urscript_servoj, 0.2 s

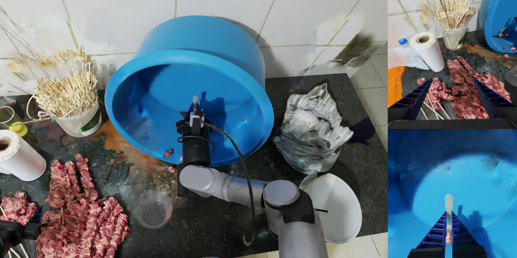R joints -64 -35 87 -72 31 67 33, 634 -178 161, 99 -11 -4, -11 -99 3, 12. L joints 25 36 27 -142 55 59 98, 343 331 196, 80 -19 -58, -25 -97 -2, 103. Camera 152 -9 959, 43 -17 -89, -15 -98 12
servoj([-1.1233, -0.6088, 1.5232, -1.2516, 0.5410, 1.1627, 0.5808]) # right
rq_move(225) # right
servoj([0.4339, 0.6215, 0.4793, -2.4721, 0.9658, 1.0217, 1.7032]) # left
rq_move(0) # left

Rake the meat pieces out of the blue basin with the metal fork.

servoj([-1.1215, -0.6608, 1.5216, -1.3690, 0.5029, 1.1945, 0.5311]) # right
rq_move(255) # right
